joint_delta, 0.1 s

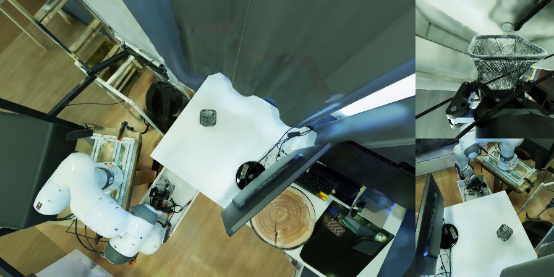R joints -24 79 -16 -111 69 93 145, 250 -21 -116, 8 96 -25, -94 -1 -34, 75. Camera 543 128 1143, -2 16 -99, 99 13 0

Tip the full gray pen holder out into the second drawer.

R497523500529489493514459
